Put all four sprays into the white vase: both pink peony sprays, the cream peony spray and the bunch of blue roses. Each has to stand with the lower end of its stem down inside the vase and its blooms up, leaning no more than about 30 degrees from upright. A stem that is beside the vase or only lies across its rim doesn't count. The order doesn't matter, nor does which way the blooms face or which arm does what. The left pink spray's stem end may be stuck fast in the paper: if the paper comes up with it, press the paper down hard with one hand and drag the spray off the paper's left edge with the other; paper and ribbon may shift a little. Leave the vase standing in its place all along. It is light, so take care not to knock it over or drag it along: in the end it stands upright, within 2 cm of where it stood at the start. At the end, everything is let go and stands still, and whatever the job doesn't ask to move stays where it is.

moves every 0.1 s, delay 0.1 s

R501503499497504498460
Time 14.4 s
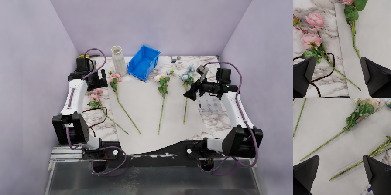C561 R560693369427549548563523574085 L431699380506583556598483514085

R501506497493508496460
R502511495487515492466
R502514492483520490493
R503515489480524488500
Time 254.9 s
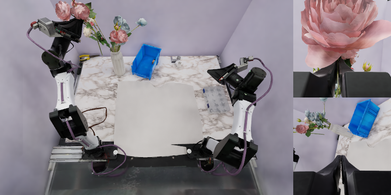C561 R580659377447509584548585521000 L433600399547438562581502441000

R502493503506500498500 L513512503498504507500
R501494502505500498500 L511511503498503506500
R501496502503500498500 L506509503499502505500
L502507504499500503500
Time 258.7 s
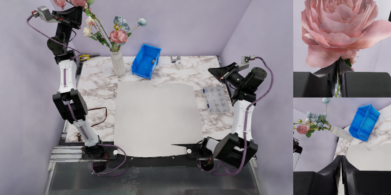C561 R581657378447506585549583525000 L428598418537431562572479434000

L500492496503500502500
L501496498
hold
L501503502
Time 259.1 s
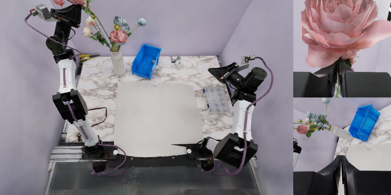C561 R581657378447506585549583525000 L429596417537430561573482434000

L501503501
hold
L502500498
L502499498
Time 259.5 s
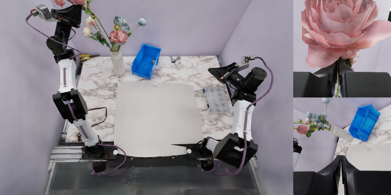C561 R581657378447506585549583525000 L428597418537430561573481434000

L502499498
L501499498
L501499498
L501499498
hold
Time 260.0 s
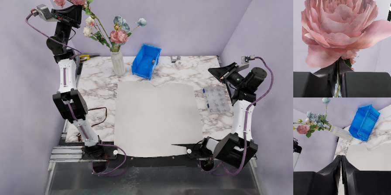C561 R581657378447506585549583525000 L429597418538430561573482434000

hold
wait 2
L501508501
L502517503
L502526505
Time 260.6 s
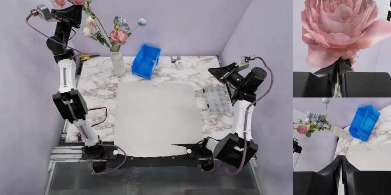C561 R581657378447506585549583525000 L429597418539430560573483433000

L502533508
L503533507
L505531506
L506532507
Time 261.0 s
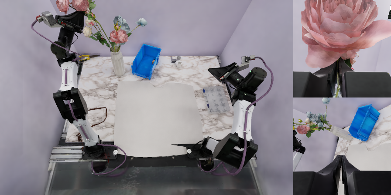C561 R581657378447506585549583525000 L429606419539431561572482433000

L506534509
L506537512499498500500
L505540515
L505542517498498500500
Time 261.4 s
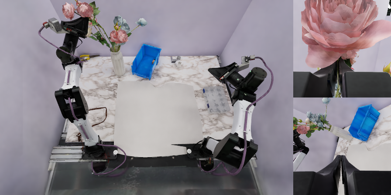C561 R581657378447506585549583525000 L432614421540431560572483433000

L504541518498498500500
L504541518497498500500
L504539517497498500500
L503528512498497499500
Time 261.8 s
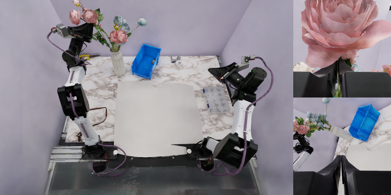C561 R581657378447506585549583525000 L433624425541432561572482433000

L501519507
L500512505
L498509504
L497508504
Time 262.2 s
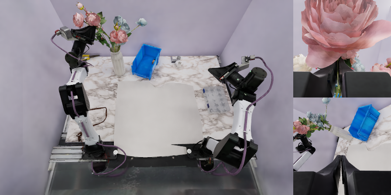C561 R581657378447506585549583525000 L434627425541433561572483433000

L497509505
L498508505
L499506504
L499504502
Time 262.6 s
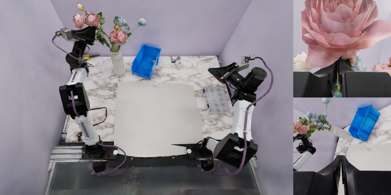C561 R581657378447506585549583525000 L434628426539432562573482435000

L500503502
L499502501
hold
hold
